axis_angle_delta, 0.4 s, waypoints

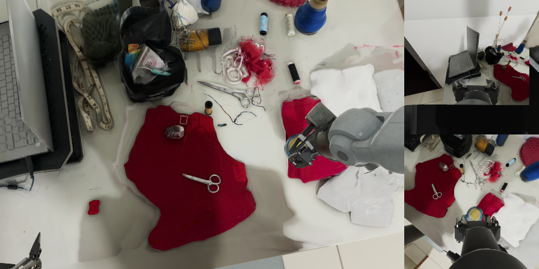R 382 -281 79, 17 12 -98, 60 -80 1, 62. L 292 337 208, 78 -20 -59, -26 -97 -1, 89. Camera 159 -9 1215, 25 -5 -97, -18 -98 0

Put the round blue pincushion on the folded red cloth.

right position: -0.9 -2.3 -0.8; rotation: -0.04 0.02 -1.00 6.3; gripper: 5.2
